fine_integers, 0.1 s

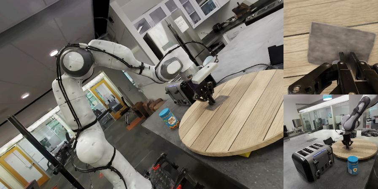R 549 -73 71, 0 -5 -100, -100 6 0, 15. Camera 112 -680 432, 27 95 -15, 72 -30 -62
54879,-7260,7058,21330,-22636,510,1498

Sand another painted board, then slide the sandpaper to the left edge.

51759,-8079,6579,21401,-22141,314,1449
